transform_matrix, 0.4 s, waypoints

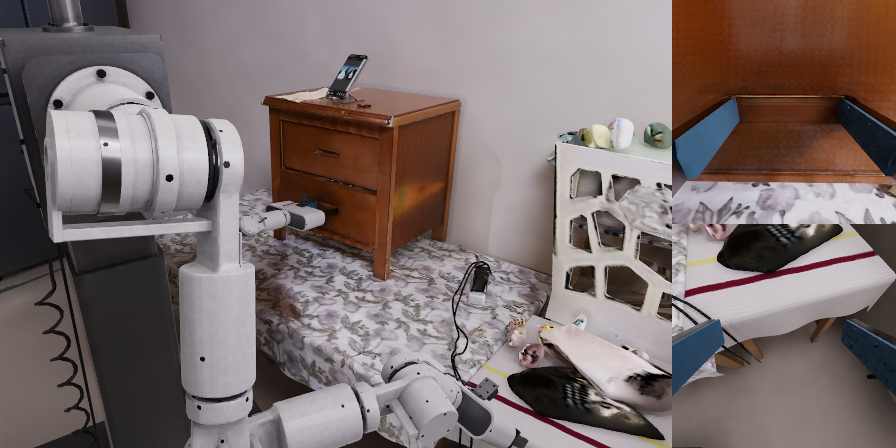R 509 -431 93, 73 -2 -69, 0 -100 2, 94. L 677 417 182, 94 31 -14, 31 -95 0, 79. Base. Head 23 46. Camera -100 -846 778, 50 77 -40, 84 -54 0
right matrix: 0.688 -0.002 0.725 0.509 0.014 -1.000 -0.015 -0.431 0.725 0.020 -0.688 0.093; gripper: 0.094
left matrix: 0.137 0.312 0.940 0.677 0.043 -0.950 0.309 0.417 0.990 -0.002 -0.144 0.182; gripper: 0.079
base: 0.000 0.000 0.000
head: 0.398 0.798

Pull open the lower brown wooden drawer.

right matrix: 0.688 -0.002 0.725 0.509 0.013 -1.000 -0.015 -0.431 0.725 0.020 -0.688 0.093
left matrix: 0.137 0.312 0.940 0.667 0.043 -0.950 0.309 0.414 0.990 -0.002 -0.143 0.182; gripper: 0.094
base: 0.000 0.000 0.001
